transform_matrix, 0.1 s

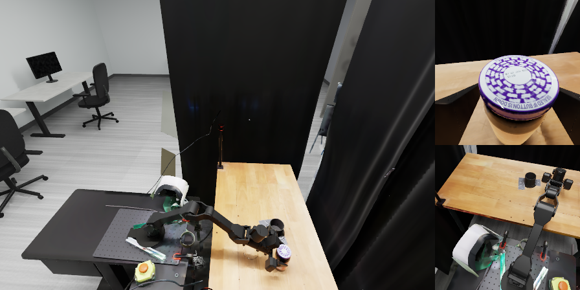R 683 -77 94, 93 -11 -36, -11 -99 1, 86. Camera 426 -616 1076, -10 82 -56, 99 12 0
matrix: 0.359 -0.112 0.927 0.683 -0.035 -0.994 -0.107 -0.077 0.933 0.006 -0.360 0.094; gripper: 0.086

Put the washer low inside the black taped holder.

matrix: 0.369 -0.112 0.923 0.683 -0.036 -0.994 -0.106 -0.077 0.929 0.006 -0.371 0.092
